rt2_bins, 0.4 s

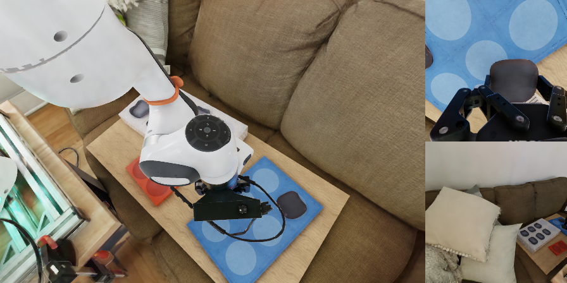R 389 -366 258, 2 -1 -100, -72 70 -2, 73. Camera 278 -518 880, 30 42 -86, 70 -71 -11

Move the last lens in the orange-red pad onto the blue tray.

0 161 115 125 128 129 93 156
